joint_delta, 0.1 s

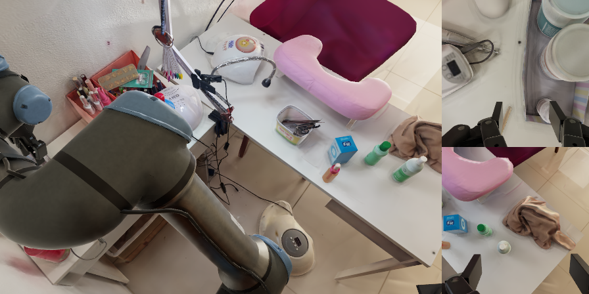R joints -72 -55 -112 -77 82 14, 376 -361 412, 45 0 -89, 2 -100 1, 88. L joints -37 -125 -77 -69 106 -96, 471 831 112, -23 15 -96, 53 84 0, 50. Camera 53 306 867, 49 -3 -87, -5 -100 0

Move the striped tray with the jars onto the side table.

R500500500500500500501 L502490515493500501499
